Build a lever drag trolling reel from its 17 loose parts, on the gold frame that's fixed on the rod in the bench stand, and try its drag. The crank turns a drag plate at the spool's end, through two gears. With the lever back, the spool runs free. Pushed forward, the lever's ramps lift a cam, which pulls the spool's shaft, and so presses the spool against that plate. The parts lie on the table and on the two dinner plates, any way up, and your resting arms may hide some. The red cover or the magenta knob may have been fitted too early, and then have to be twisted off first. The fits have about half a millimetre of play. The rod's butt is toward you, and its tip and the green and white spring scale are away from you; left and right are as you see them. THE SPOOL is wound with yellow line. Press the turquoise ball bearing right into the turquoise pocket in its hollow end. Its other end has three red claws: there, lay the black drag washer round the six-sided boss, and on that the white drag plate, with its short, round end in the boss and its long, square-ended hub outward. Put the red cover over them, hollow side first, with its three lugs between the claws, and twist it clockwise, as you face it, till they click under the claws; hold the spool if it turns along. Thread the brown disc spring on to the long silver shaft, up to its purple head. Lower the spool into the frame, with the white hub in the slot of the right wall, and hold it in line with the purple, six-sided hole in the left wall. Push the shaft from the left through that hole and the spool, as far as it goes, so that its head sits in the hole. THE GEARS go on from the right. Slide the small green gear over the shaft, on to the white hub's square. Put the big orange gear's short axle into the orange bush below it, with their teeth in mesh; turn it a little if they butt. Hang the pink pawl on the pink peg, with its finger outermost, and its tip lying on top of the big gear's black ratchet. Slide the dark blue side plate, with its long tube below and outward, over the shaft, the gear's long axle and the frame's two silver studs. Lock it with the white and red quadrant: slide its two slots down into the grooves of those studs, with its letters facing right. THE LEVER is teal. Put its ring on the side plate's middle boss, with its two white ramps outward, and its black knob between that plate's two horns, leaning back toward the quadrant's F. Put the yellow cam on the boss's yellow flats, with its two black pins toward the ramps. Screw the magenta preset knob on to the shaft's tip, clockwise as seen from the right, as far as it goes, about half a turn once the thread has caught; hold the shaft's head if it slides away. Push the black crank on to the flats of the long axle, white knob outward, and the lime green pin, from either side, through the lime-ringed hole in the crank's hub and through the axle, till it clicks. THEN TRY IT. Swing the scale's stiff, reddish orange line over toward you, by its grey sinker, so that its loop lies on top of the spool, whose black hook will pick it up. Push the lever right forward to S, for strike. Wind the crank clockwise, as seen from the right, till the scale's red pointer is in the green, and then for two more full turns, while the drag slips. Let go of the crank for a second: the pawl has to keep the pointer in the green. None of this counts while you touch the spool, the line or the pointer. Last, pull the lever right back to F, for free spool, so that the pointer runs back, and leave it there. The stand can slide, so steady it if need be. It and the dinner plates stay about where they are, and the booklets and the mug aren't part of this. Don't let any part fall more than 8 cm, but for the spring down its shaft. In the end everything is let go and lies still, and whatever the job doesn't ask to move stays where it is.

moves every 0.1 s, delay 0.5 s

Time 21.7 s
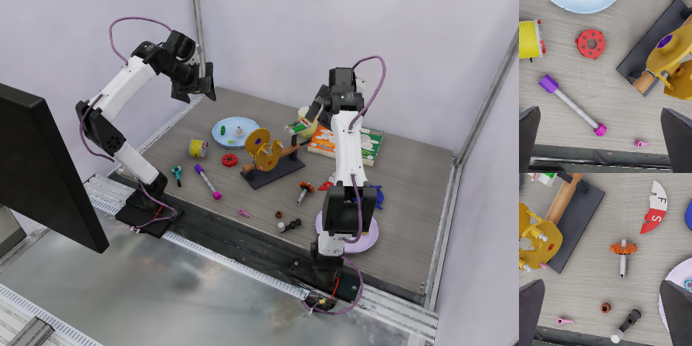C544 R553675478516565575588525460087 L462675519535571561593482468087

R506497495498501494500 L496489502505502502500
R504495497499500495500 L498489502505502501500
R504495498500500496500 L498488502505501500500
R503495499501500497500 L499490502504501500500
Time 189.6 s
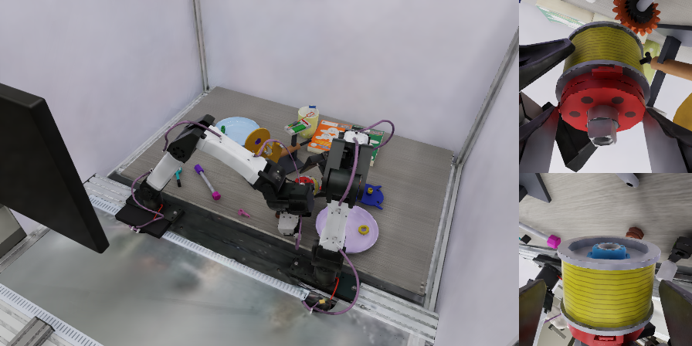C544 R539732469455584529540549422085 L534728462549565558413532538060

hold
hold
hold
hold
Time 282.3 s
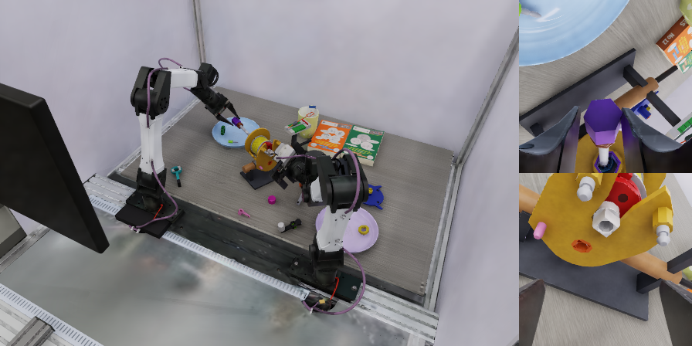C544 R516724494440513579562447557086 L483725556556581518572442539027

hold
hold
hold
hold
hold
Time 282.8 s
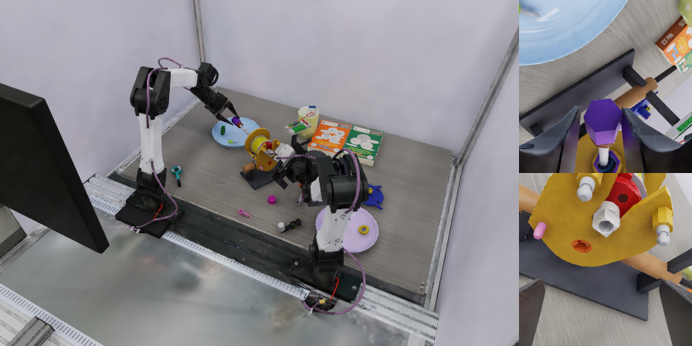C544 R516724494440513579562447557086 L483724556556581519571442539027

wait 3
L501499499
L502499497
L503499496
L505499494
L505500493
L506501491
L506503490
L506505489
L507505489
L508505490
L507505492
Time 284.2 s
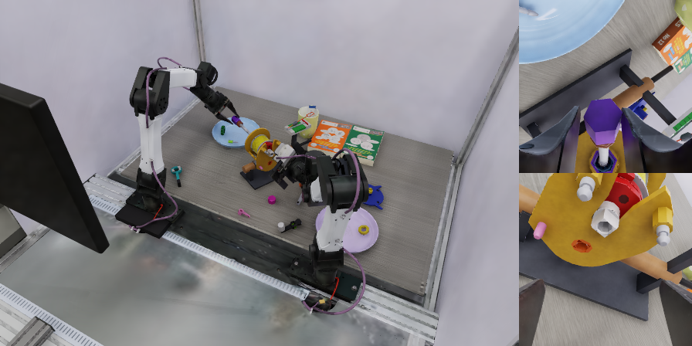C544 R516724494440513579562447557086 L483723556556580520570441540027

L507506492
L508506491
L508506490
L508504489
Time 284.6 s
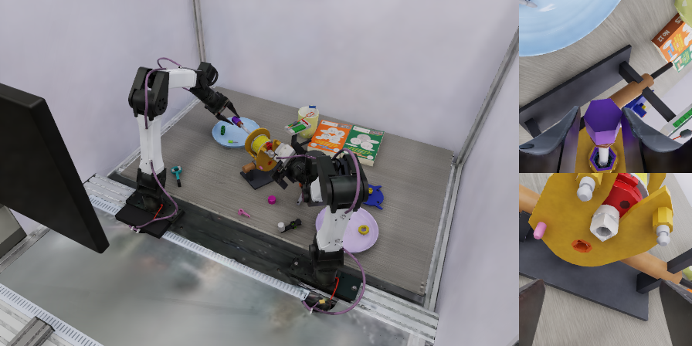C544 R516724494440513579562447557086 L483723555556580519570441540027

L509504488
L509503488
L508503488
L506503491
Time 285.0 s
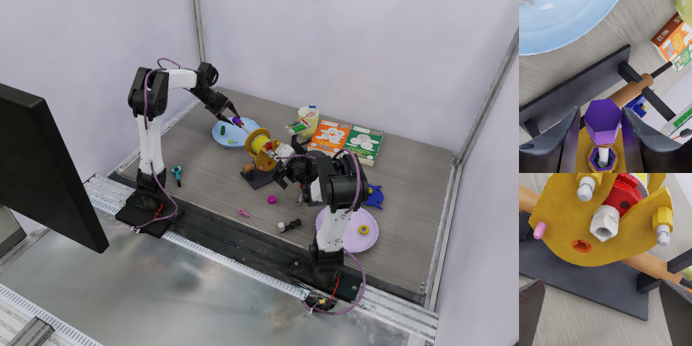C544 R516724494440513579562447557086 L484723554556580520570441540027

L505503493
L504504494
L504505494
L504505494
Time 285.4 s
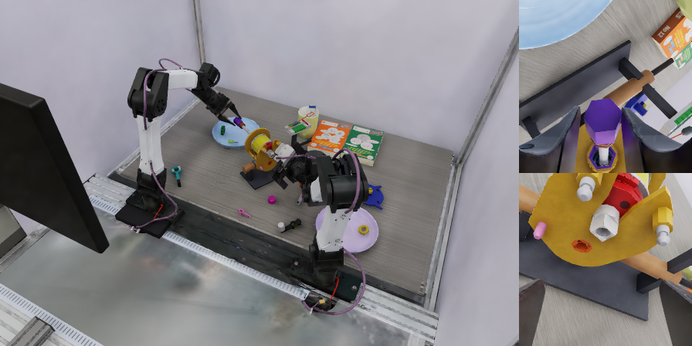C544 R516724494440513579562447557086 L485722552556580520570441540027

L504504495
L503502496
hold
L499501502
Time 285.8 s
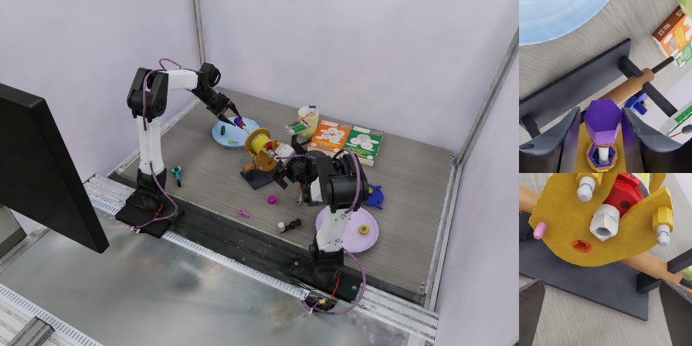C544 R516724494440513579562447557086 L485722552556580520570441540027

L499501502
L499501502
L499501502
L499501502
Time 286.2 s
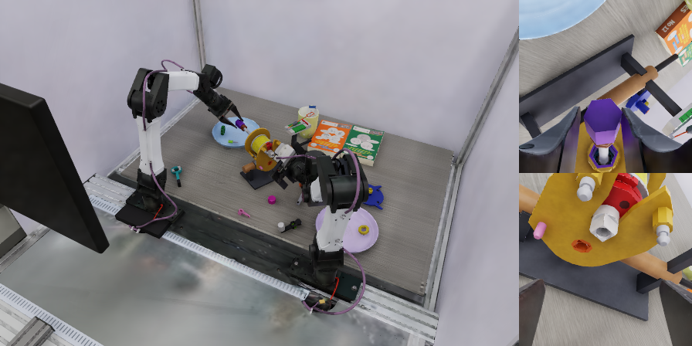C544 R516724494440513579562447557086 L487723550556581519571442540027

hold
L501500498500499501490
L503499495
L505499492
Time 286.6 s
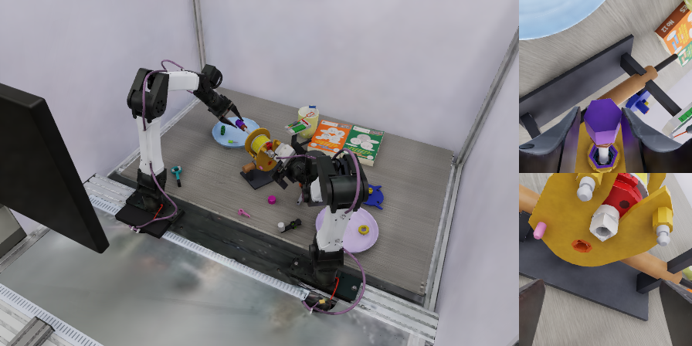C544 R516724494440513579562447557086 L487723550556581519571441539027

L508498489
L509498487
L510499487
L509500487
L510500486
L510500486
L510500487
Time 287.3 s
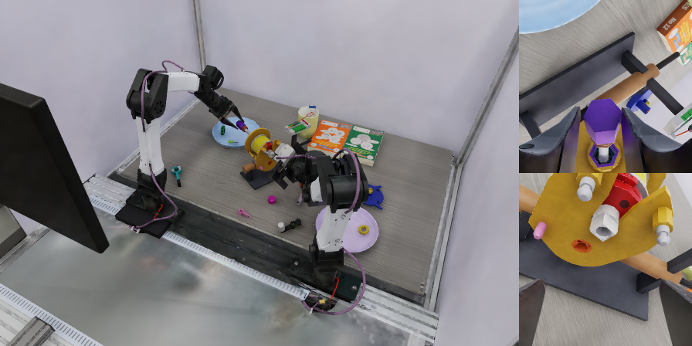C544 R516724494440513579562447557086 L488723547556581519571442539027

L509500488
L508500489
L507500490
L507500491
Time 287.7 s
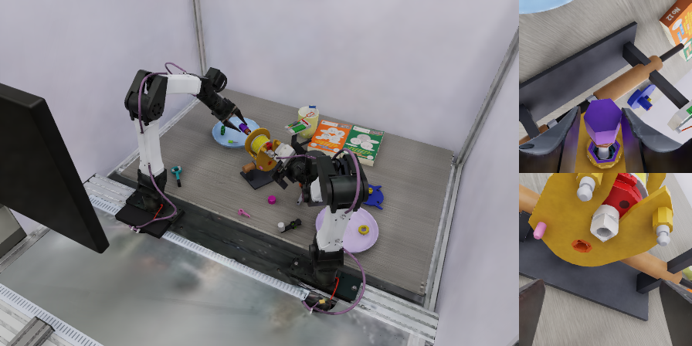C544 R516724494440513579562447557086 L491723542556581519571442540027

L505500494
L504501495
L504501495
L504501494
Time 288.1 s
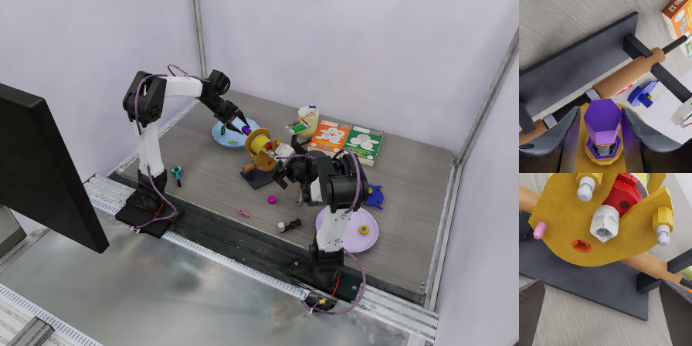C544 R516724494440513579562447557086 L494723539556581519571442540027

L505500494
L504500495
L504500496
L503501497
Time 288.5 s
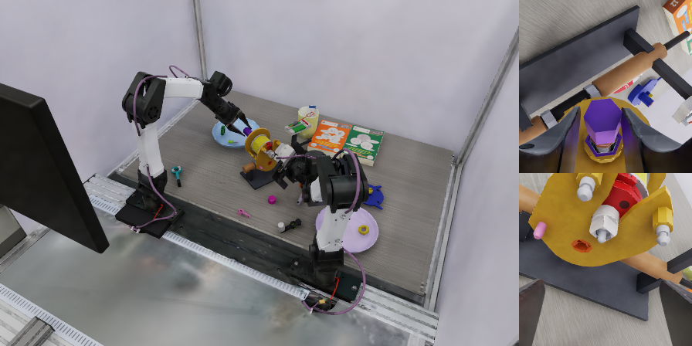C544 R516724494440513579562447557086 L495723537555581519571442540027

L502501498
hold
hold
hold
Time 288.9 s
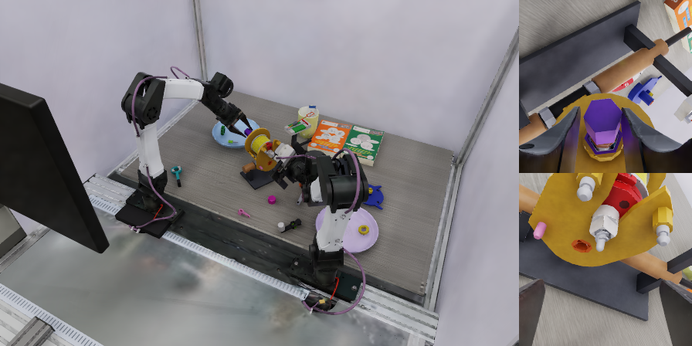C544 R516724494440513579562447557086 L496723535555581519571442540027

L502500499500500500490
L503500497
L504500496
L504500496
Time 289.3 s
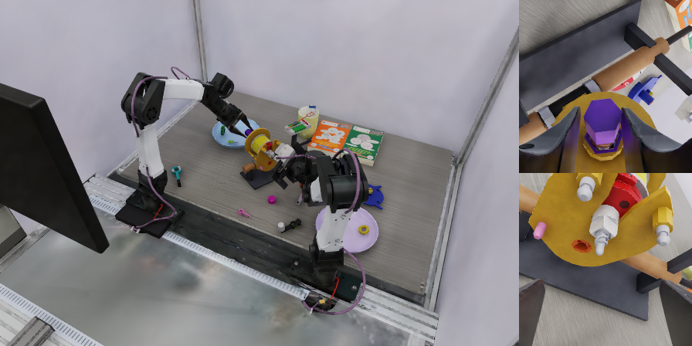C544 R516724494440513579562447557086 L496723534555581519571442540027

L504500496
L503500497
L503499497
L503499497
L503499497
L503500496
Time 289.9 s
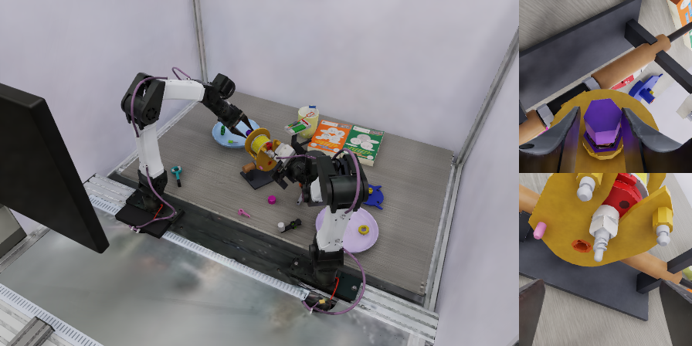C544 R516724494440513579562447557086 L497723533555581519571442540027

L503500497
L503500497
L503500497
L503500497
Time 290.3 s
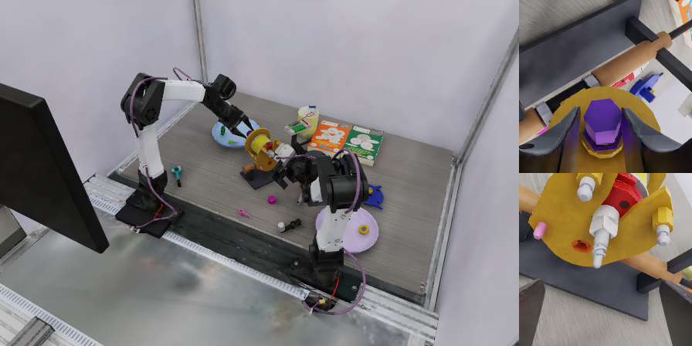C544 R516724494440513579562447557086 L498723532555581519571442540027

L503499497
L503500497
L503500497
L503500497
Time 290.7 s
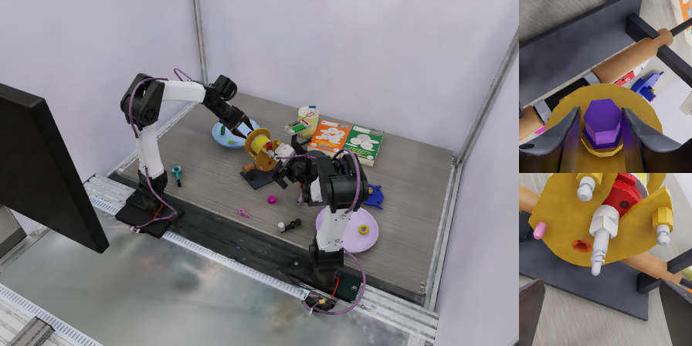C544 R516724494440513579562447557086 L499723531555581519571442540027

L502500497
L502499498
L502500498
L502500497
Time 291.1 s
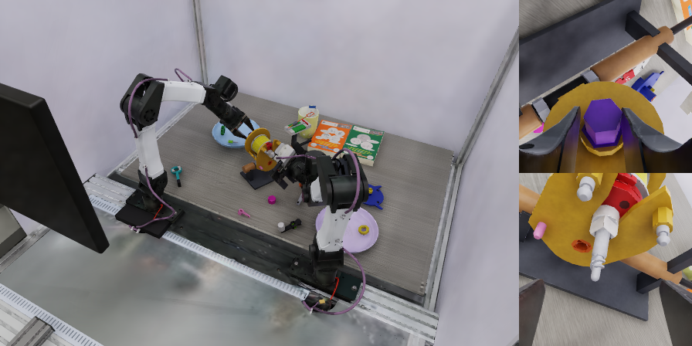C544 R516724494440513579562447557086 L499723530555581519571442540027

L502500498
L501500499
L501500499
hold
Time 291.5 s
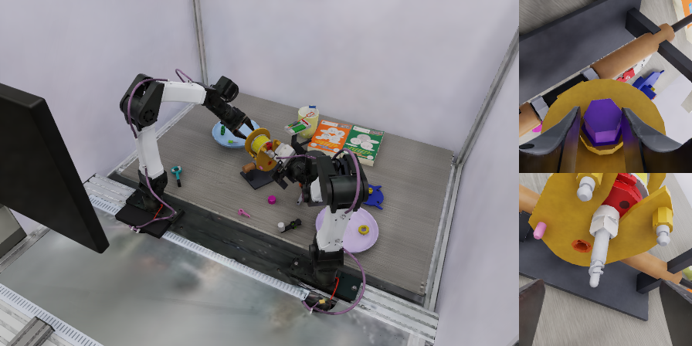C544 R516724494440513579562447557086 L500723529555581519571442540027

L501500499500501499490
hold
L502500496499502498490
L503500493498503498490
L504499490497504498490
L505500488496504498490
L506499485495505497490
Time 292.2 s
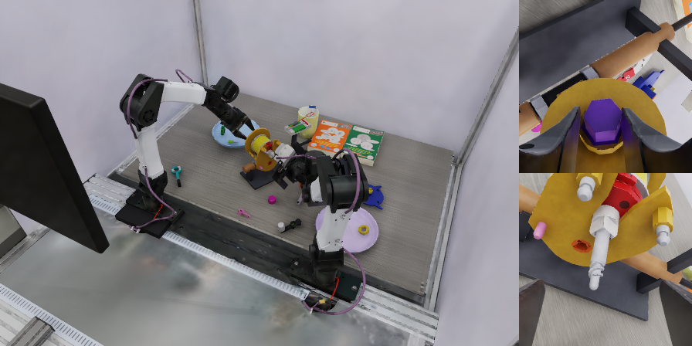C544 R516724494440513579562447557086 L500723529556581519571442540027

L507499482494506497490
L507499482494506497490
L506499483494506497490
L506499483494506497490
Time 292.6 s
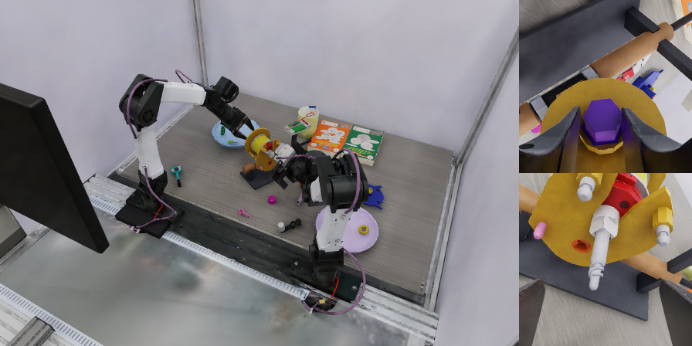C544 R516724494440513579562447557086 L500723528556581520570441540027

L506499483494506497490
L506499483494506497490
L506499483494506497490
L506499483494506497490
L505499484495506497490
L505499485495506497490
L505499485495506497490
L504499486495506497490
L503499489496504498490
L502499491497503499490
L502499493497503499490
L501500496498502499490
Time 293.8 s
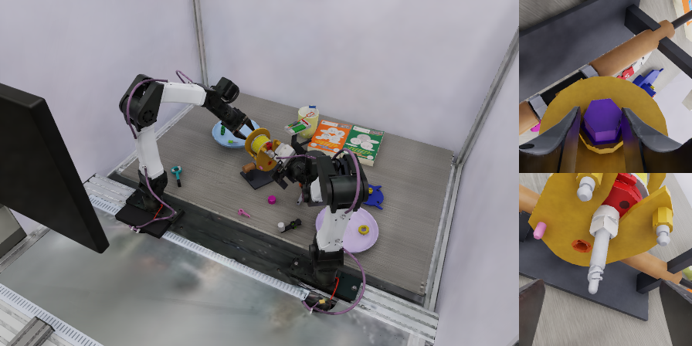C544 R516724494440513579562447557086 L501723528556580519570441540027

L500500499499500500490
L500500500
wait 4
L500500500500500500514
L500500500500500500513
L500500500500500500512
L498502501
L497502501
L498502501
L498502501
L497502501
L498502501
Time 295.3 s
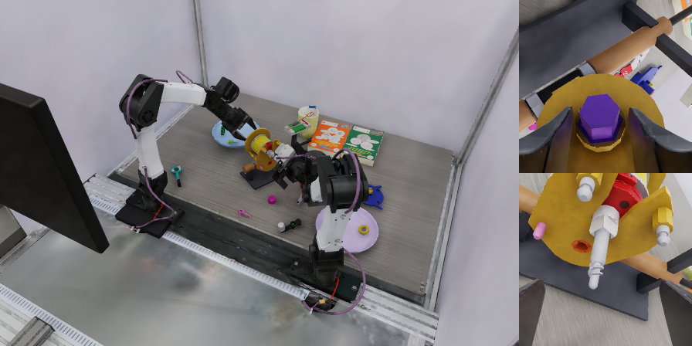C544 R516724494440513579562447557086 L501723528557580519570440540038

L498502501
L498502501
L498502501
L498502501
L498502501
L498502501
L498502500
L498502500
L498502500
L498501501
hold
L500500502
L500500502
L500500502
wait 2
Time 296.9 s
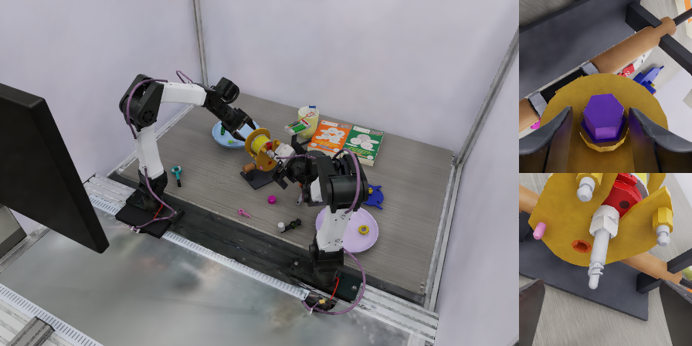C544 R516724494440513579562447557086 L501723527557580518570441540038

L500500502
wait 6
L485491499497497502500
L470482496494495505500
L461483504489490507500
L458486515486486508500
L463495527484483509500
L468504530482481509500
L471512530480481510519
L472516531479480510519
L472516534480479510514
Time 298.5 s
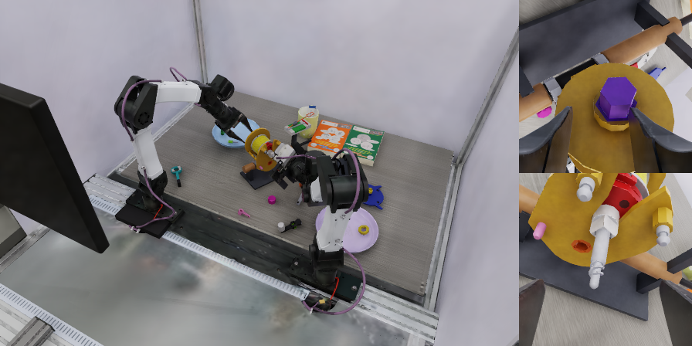C544 R516724494440513579562447557086 L492720528551584517570447549038

L473515536481478510500
L473517536480478510500
L473519536480478510500
L474522536479478511500
